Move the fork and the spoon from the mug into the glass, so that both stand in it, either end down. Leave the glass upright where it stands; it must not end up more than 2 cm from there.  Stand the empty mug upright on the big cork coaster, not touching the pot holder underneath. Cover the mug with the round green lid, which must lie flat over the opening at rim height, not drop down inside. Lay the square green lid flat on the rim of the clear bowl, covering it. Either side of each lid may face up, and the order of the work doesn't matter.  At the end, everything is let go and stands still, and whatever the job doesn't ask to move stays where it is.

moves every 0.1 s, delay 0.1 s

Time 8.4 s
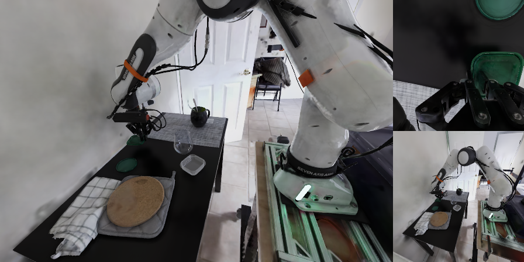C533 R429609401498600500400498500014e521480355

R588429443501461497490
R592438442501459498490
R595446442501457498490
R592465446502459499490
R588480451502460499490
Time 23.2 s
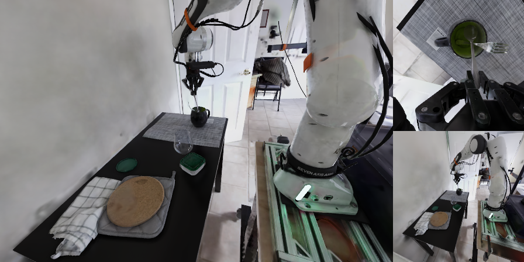C533 R492573463497600498412497452014e549464367

R499453498503501496490
R496464487504502496490
R491472467506504497490
R487475450509506498490
R486477434511508499490
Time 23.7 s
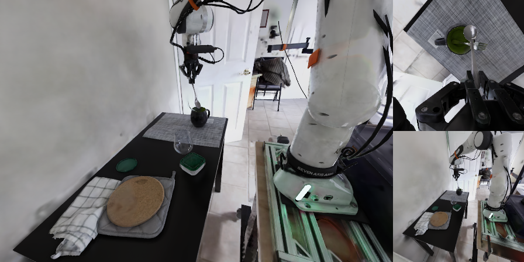C533 R490557457497600499412497452014e556459360

R485477426513508501490
R485480421513508503490
R486483420514508505490
R487489420514509505490
R486493421514509506490
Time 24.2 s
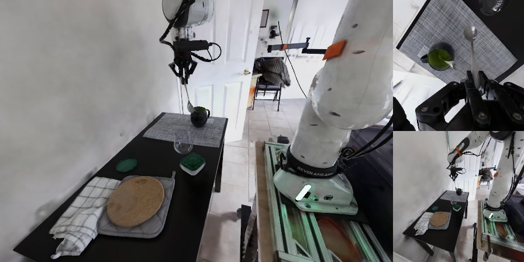C533 R482550429497599510409501459014e569451344

R487500430513508506490
R487505438512507506490
R490510457510506505490
R491513472508505505490
R493508489506504504490
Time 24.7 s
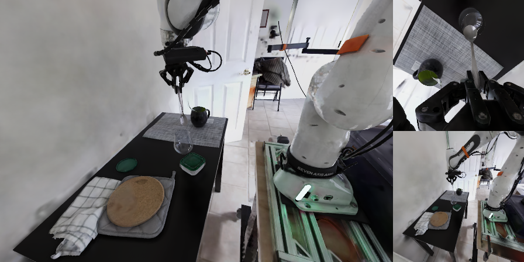C533 R478552402494597522406502466014e581449333

R494503500505503503490
R493497506504502503490
R492494507504502503490
R492493507503502503490
R492494507503501502490
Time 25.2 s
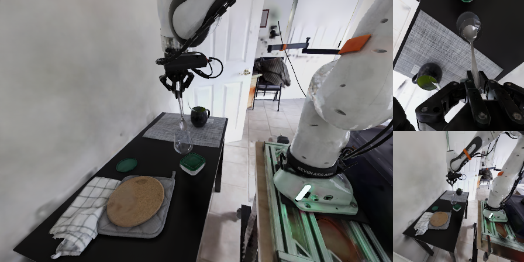C533 R478555399493597524406501467014e582449331

R493495506503501502490
R495496505
R496498503
R497499501
R498499501
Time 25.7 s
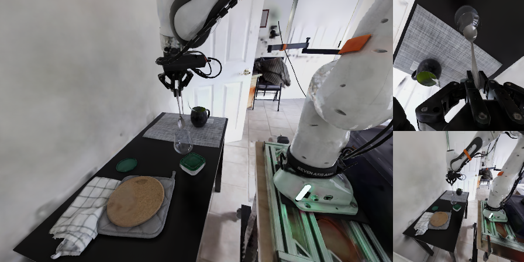C533 R477554400491596527405500468014e582449331

hold
hold
hold
hold
hold
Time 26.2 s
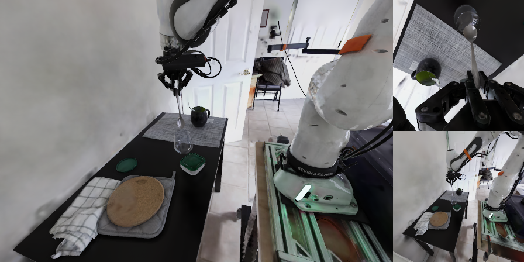C533 R476553400491596527405499469014e582449332

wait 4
R498511501
R497521501
R497537500
R497549498
R500557496
R503560495
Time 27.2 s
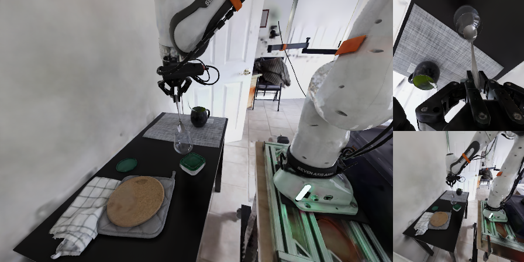C533 R475562400492596526405501468014e577449334

R504551496
R504541498
R503530499
R503524499
R503521499
